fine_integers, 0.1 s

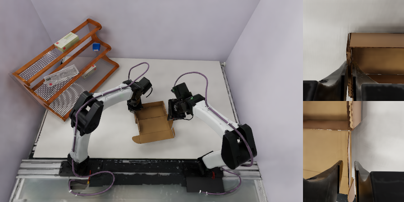R 246 -141 95, 30 30 -91, 16 -95 -26, 21. L 308 54 44, 26 7 -96, 20 -98 -2, 8. Camera -184 1 969, 52 -4 -85, 0 -100 5
24567,-14135,9451,-28124,-1671,-4642,2112,30849,5449,4445,-30544,-2989,-4223,764

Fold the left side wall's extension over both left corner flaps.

24571,-14132,9452,-28123,-1670,-4644,1032,30472,5565,3852,-30559,-2945,-3880,0
